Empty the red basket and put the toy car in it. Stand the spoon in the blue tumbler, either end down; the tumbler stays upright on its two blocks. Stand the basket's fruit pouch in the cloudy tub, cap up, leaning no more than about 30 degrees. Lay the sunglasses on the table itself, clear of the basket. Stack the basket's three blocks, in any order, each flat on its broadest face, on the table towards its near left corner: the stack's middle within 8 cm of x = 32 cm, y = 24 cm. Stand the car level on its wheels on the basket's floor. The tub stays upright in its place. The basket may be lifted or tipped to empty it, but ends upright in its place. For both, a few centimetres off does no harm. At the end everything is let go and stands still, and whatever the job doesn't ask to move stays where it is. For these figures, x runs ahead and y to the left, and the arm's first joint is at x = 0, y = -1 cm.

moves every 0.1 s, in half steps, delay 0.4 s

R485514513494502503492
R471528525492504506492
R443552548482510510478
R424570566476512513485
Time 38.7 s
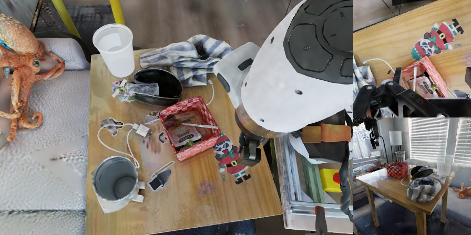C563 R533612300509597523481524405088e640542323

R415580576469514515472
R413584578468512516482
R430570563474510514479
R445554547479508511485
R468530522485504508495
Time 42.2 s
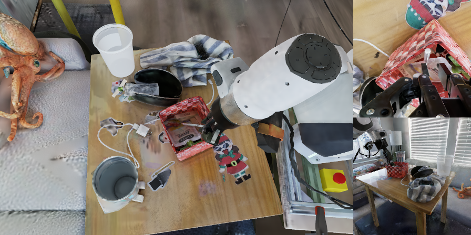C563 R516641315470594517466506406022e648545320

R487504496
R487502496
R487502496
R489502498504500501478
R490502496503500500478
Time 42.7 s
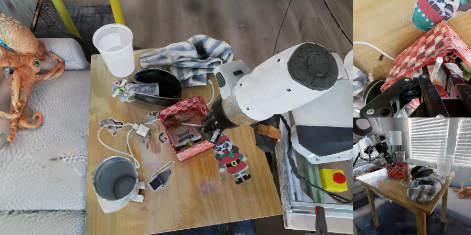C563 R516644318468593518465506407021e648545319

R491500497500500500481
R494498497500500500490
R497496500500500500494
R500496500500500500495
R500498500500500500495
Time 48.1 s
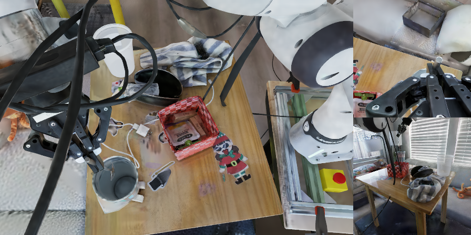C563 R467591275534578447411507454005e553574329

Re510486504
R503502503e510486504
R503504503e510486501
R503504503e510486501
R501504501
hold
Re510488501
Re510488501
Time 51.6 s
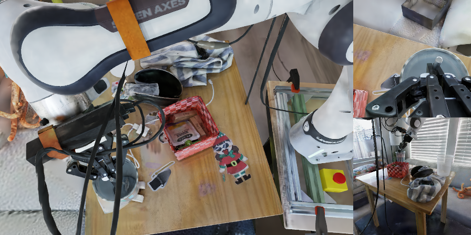C563 R467625275534578447412508454005e561564334

R499494499
R499496499
R500498497
R498498496
R500500494
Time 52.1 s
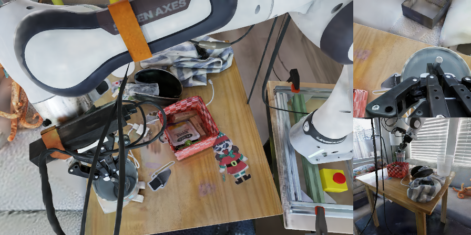C563 R468626276534578448412508454005e561564334

R498500493
R500498494
R498498496
R498498496
hold
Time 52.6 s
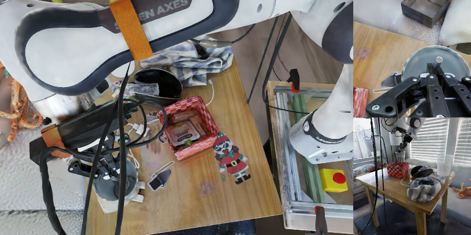C563 R468625276534579448412507454005e562563334

hold
hold
hold
R499500501500500500518
R499500501500500500518
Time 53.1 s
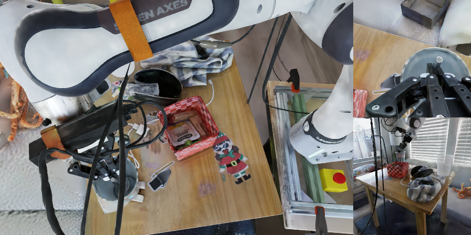C563 R468625276534578447411507454005e561563333

R499500501500500500518
R500500500500500500509
hold
hold
hold
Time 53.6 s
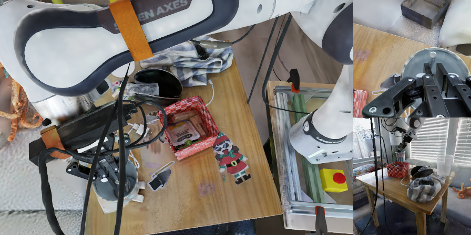C563 R468625276534578447411507454018e561563333

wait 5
R493480510
R488462519
R480440533
R476424546
R465420569
R454422586
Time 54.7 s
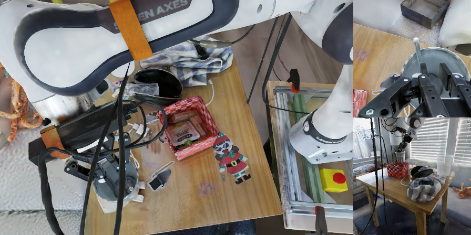C563 R467624276533578447411507454024e561564333

R478460587508502500500
R498496575513502501500e503498517
R542532575521502506500e567434511
R584548577530498512500
R618558581536498517500
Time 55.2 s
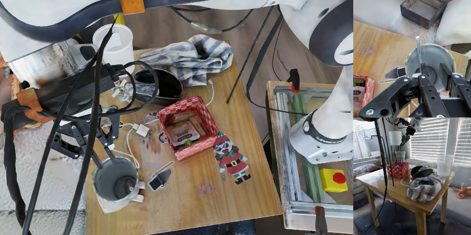C563 R463609284532579447412504453024e560565335

R645562588542498520500
R672572591543498519500
R695602591544498511505
R708634589544498506505
R709656587542498502506
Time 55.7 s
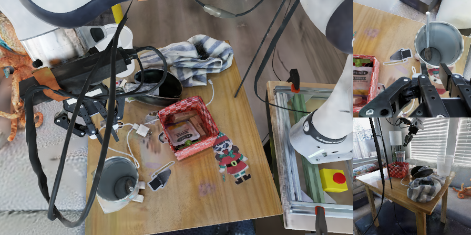C563 R465611295523585453411500455024e568559336

R701658585541498503500
R668630576534498505500
R626584564530498509500
R579538547521498509500
R545514531516498507500
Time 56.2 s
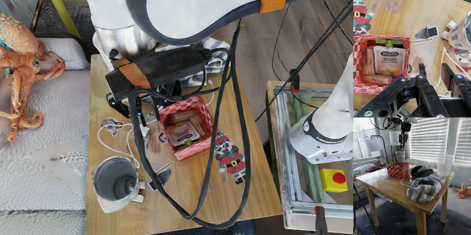C563 R487617308510596473411496455029e599542331

R522504521511498505500
R509504517509496503500
R503504517507496501500
R502506516508496500500
R502504513507496501500
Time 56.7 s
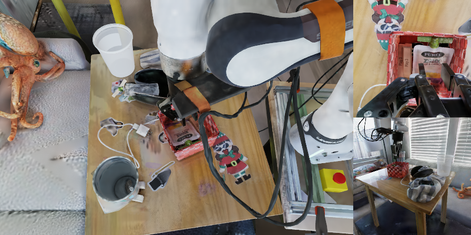C563 R506630315507598484410499456029e618539326

R500502506
hold
hold
hold
hold
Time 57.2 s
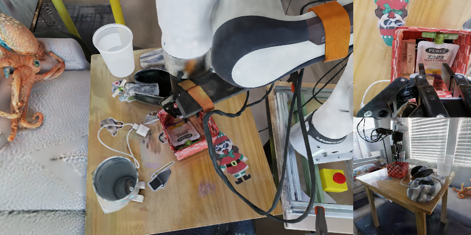C563 R506631317506599487411499455029e620539325

hold
hold
hold
hold
R497512489514504508500
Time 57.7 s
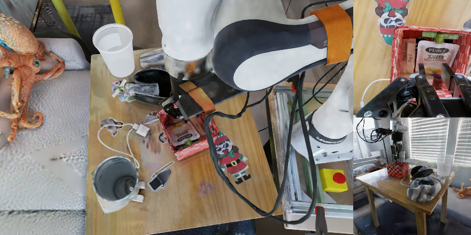C563 R506630317506599488411500454029e620539324

R494522478530508518500
R495532465546512527500
R499536455555514532500
R502540455555514535500
R503544462551514534500
R502542477535512524500
R500538492519510515500
R496532502506508508500
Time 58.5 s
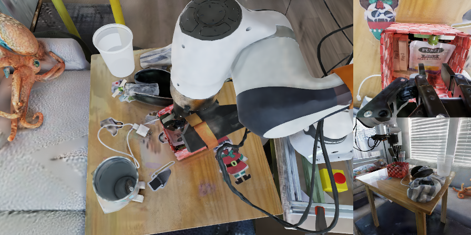C563 R504635312493599510410499456029e623540321

R493526504499506504500
R492518500
R493512496
R491506492
R491504492
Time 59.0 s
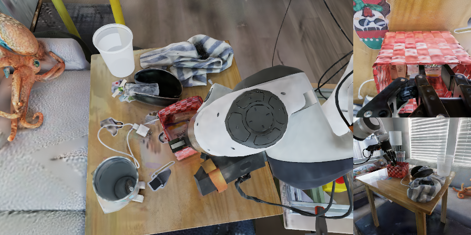C563 R505643308482594530409496459029e627541316

R491502492
R491502492
R491504492500502500470
R493502493500502500470
R493502493499502499473
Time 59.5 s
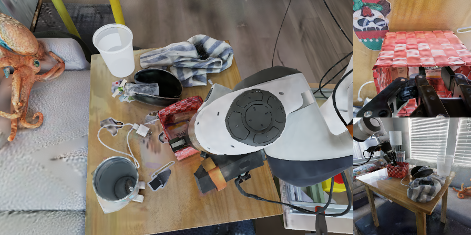C563 R506645309482594530409495459029e626541316

R494498495499500499482
R497498497499500499486
R499498499500500500486
R500498500500500500486
hold
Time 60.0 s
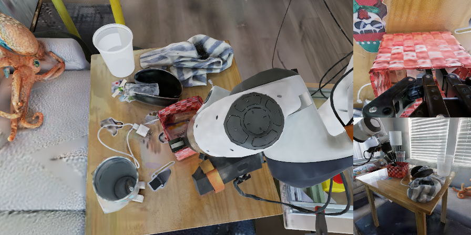C563 R505645308481594530408494461014e625541316

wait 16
R501484501483500492490
R501470501466500484490
R503454500446500476490
R503444497433498472490
R503436491428496471490
R502432486426496471490
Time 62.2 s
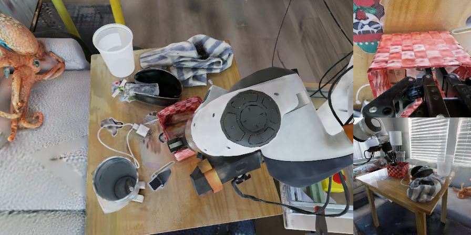C563 R504645308483595527408494461014e625540317

R501412482436500478490
R499396477446506482490
R495376479460514490490
R491362480473520497490
R471370511479532499490
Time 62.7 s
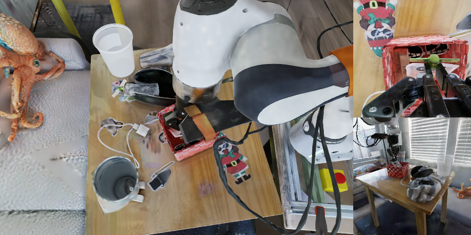C563 R506633310499599489406495465014e624540322

R453382538482546502490
R431416573480554501490
R415446593480558501490
R404468602479558499490
R391478604477560498490
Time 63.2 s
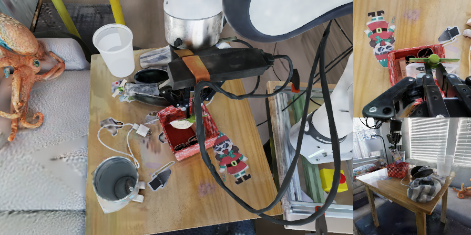C563 R505611311500595470403493477014e623539325

R383482604477560501490
R376480605479560502490
R374480607480560503490
R374478607480560503490
R374478607480558503490
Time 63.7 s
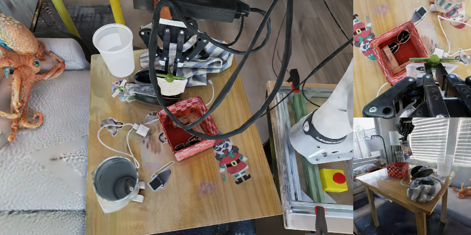C563 R493600329487593464401491512014e619539328

R374482610480556503490
R375488613482550505490
R375494615483546506490
R376500617485540505490
R377504615485536505490
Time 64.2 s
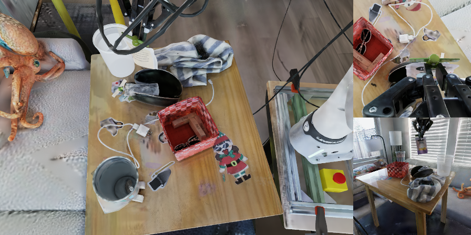C563 R475596350473589464412492546014e606540335

R392506597487528505490
R405506578489522503490
R431504547490516505490
R451500523492510503490
R468500508492506503490
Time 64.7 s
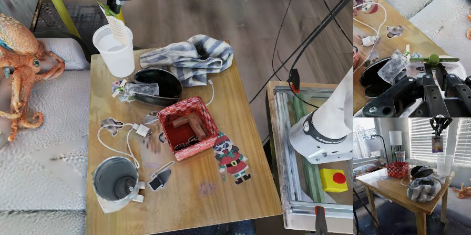C563 R459595371463587467426494567014e593544343

R476498502493506502490
R482500499493504502490
R483502498493504502490
R484504499493504502490
R489506500
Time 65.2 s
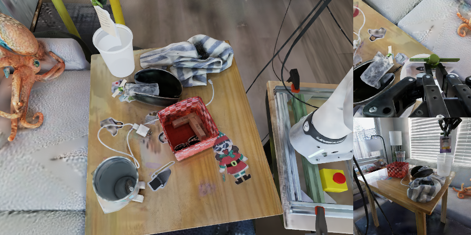C563 R451595379460586468430495572013e585549348

R493504502
hold
hold
hold
hold
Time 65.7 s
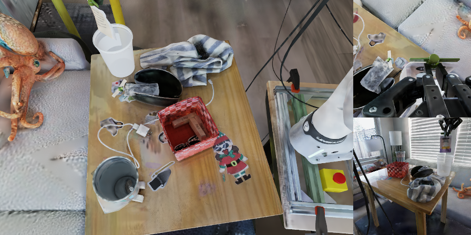C563 R449595379459585466432497573014e584549349

hold
hold
hold
R504524501
R507546504
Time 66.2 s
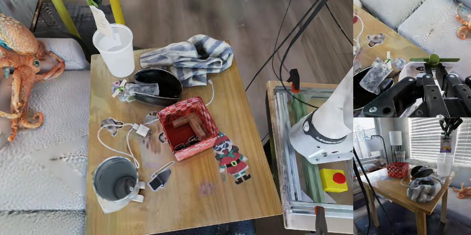C563 R448595379459585466432497573014e583550349

R509574505
R511594505
R511602502
R511602500
R508598497
R504594493503496503490
R501588490503496503490
R500584489503494503490
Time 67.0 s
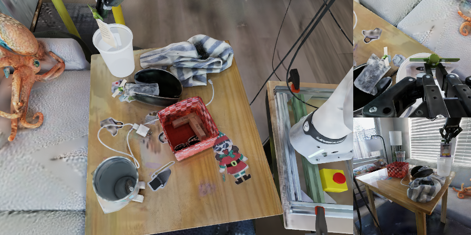C563 R448608380459585466433498575014e583550349

R501570490503494503490
R501558493503496503490
R501548493503496503490
R501542493503496503490
R501530493503494503490
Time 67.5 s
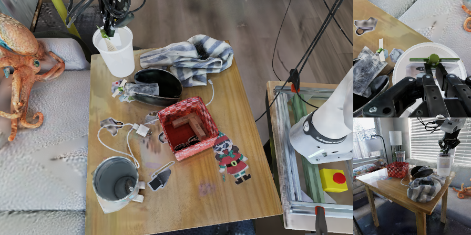C563 R449624380459585466433498575014e582551350

R501520493503494503490
R501510493503496503490
R500506492502496504490
R500506492502496504490
R503506491
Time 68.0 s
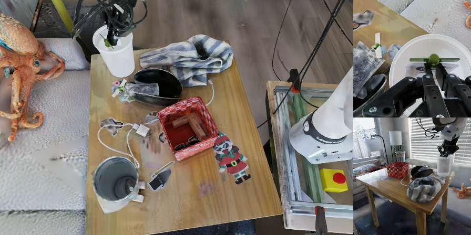C563 R449631380460585466433498575013e581551350

R503504494
R504500498
R506496500
R504496501
R504494501
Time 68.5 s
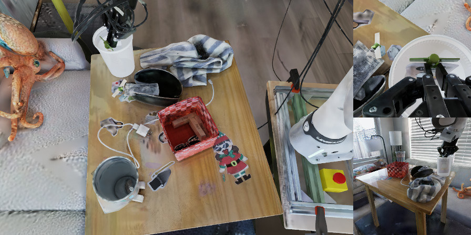C563 R448633379459585466432497574013e580552350

R504496501
R504496498
R504498498
hold
hold
hold
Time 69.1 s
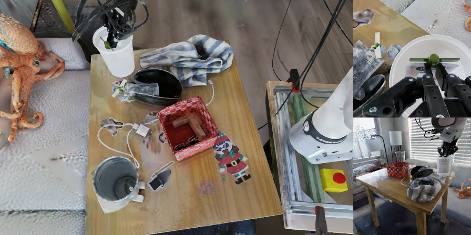C563 R448633379459585466432496573013e581551350

hold
hold
R499500501500500500516
R499500501500500500516
R499500501500500500516
R500500500500500500509
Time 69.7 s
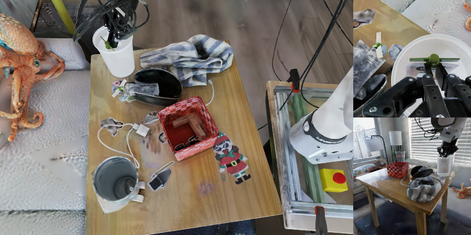C563 R449632379459585466432497573013e581551350

R500502500
hold
hold
hold
hold
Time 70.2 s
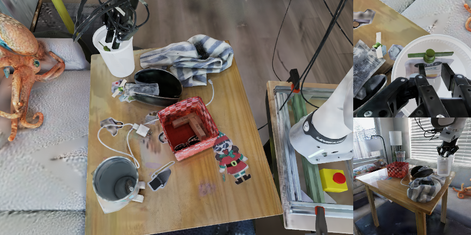C563 R449632379459584466432496573029e582551350

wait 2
R506482505
R512462511
R522438515
R530418518501498499500
R554414493510492495500
R574420471521488492500
R596442439534482488500
R614462415542478485500
R623482399550476484500
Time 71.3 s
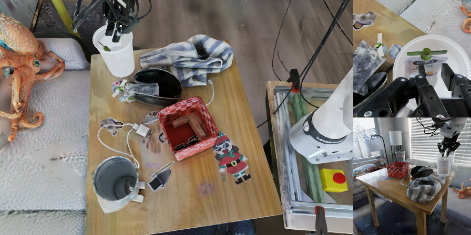C563 R451625381457584466432495573029e585549349

R627494397558474486500
R620504407565472487500
R615512416566470488500
R610514425568470490500
R603514429566470491500
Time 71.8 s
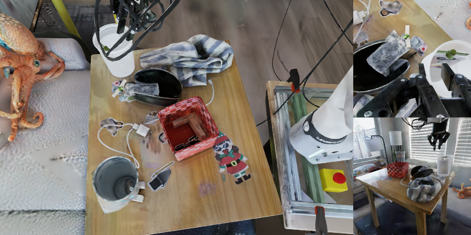C563 R465615369466592479422485560029e599542339

R600512432568470492500
R597510432568468492500
R596506434568468495500
R593504434568468495500
R596504434568468495500
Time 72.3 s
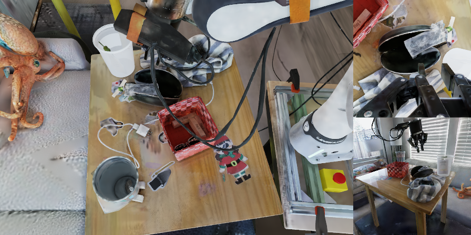C563 R484618351476597510409474533029e618539327

R597504432568468495500
R600512429565470495500
R600518429562470495500
R594528432558474497500
R587534434551476499500
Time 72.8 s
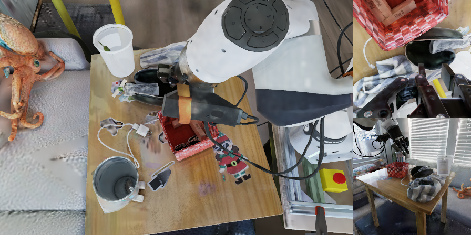C563 R501623335476588542403474500029e634542317

R566526450540482502500
R548516460531486502500
R522496480520492505500
R504484490511496505500
R493476496509498505500
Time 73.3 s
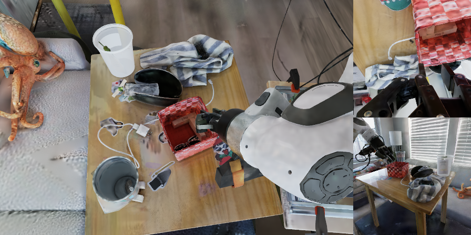C563 R519632320471572564405485474029e647547310

R491474497506498505500
R490474496506498505500
R490474496506498505500
R491478495503500506500
R494482492
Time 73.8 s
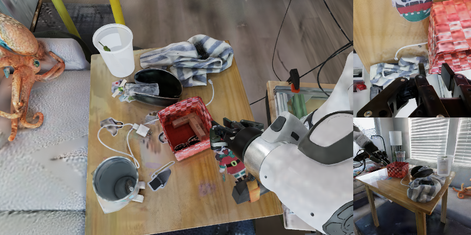C563 R525636316469566568406489469029e650548309

R496488493
R497494497
hold
hold
R500504500
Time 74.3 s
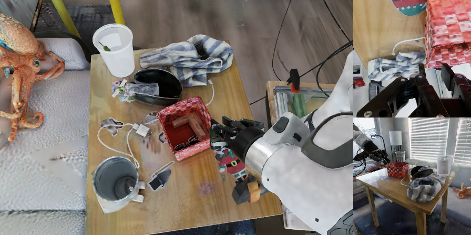C563 R524634316467563570406487468029e650548310

R500504500
R501506499
R500506500
R500506500
R500506500
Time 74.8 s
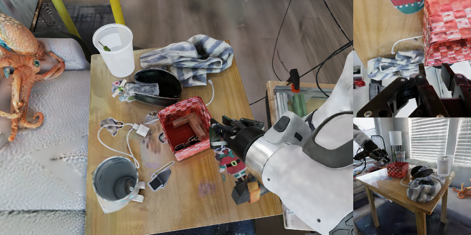C563 R523633316467564570406486468029e650548310

R500504500
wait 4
R497512506
R496526510
R492540514
R489548517
R485550519
R484548517
R486534512
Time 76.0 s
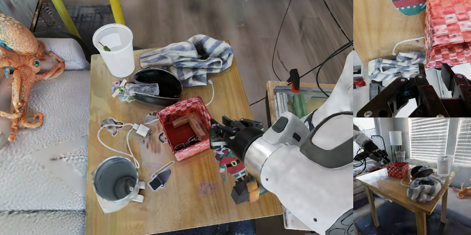C563 R524634317468564570406487469029e649548310

R487522505
R490512499
R491506497
R491504497
R490504499
